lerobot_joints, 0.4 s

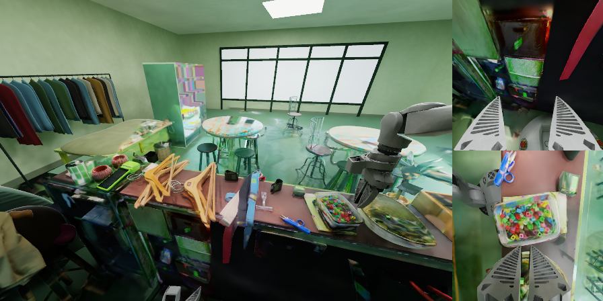R joints 59 -65 -156 -80 29 -13 65, 361 -516 112, 1 0 -100, 97 -23 1, 17. L joints 111 0 4 -96 1 6 3, 213 204 -232, 76 0 -65, -1 -100 -1, 119. Base. Camera -106 27 597, 89 0 -46, 0 -100 0
{"right_j1.pos": 59.4, "right_j2.pos": -64.7, "right_j3.pos": -155.6, "right_j4.pos": -79.6, "right_j5.pos": 28.6, "right_j6.pos": -12.7, "right_j7.pos": 64.8, "right_grip.pos": 14, "left_j1.pos": 111.4, "left_j2.pos": -0.1, "left_j3.pos": 3.5, "left_j4.pos": -96.3, "left_j5.pos": 1.2, "left_j6.pos": 5.8, "left_j7.pos": 3.3, "left_grip.pos": 99, "forward.pos": 0.0, "left.pos": 0.0, "turn_left.pos": 0.0}

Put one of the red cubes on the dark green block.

{"right_j1.pos": 56.5, "right_j2.pos": -58.1, "right_j3.pos": -151.2, "right_j4.pos": -85.4, "right_j5.pos": 33.7, "right_j6.pos": -20.9, "right_j7.pos": 61.9, "right_grip.pos": 16, "left_j1.pos": 111.4, "left_j2.pos": -0.1, "left_j3.pos": 3.5, "left_j4.pos": -96.3, "left_j5.pos": 1.2, "left_j6.pos": 5.8, "left_j7.pos": 3.3, "left_grip.pos": 99, "forward.pos": 0.0, "left.pos": 0.0, "turn_left.pos": 0.0}
